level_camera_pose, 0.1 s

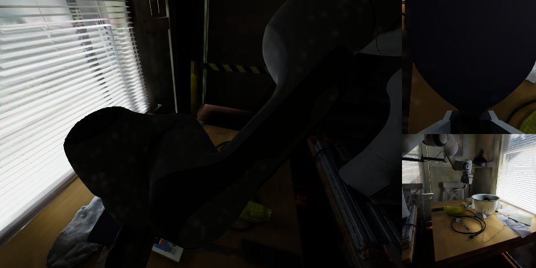R -90 389 139, 11 99 -5, 16 3 99, 14. Camera 607, 1 63 77, 100 -1 0
R478597285511599495516503599014

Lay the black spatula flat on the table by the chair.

R480603278517598495519502598000
